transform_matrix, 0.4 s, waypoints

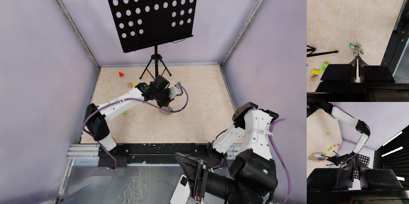R -75 -47 411, 32 93 -20, -18 26 95, 9. L 249 -40 178, 14 -61 -78, -97 -24 2, 2. Camera -111 19 860, 48 3 -87, 0 -100 -4
right matrix: -0.931 -0.175 0.320 -0.075 0.268 0.264 0.926 -0.047 -0.247 0.949 -0.199 0.411; gripper: 0.009
left matrix: 0.196 -0.971 0.136 0.249 -0.752 -0.238 -0.615 -0.040 0.629 0.019 -0.777 0.178; gripper: 0.002

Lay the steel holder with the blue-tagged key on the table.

left matrix: 0.228 -0.964 0.140 0.164 -0.801 -0.267 -0.535 -0.025 0.553 0.010 -0.833 0.136; gripper: 0.000
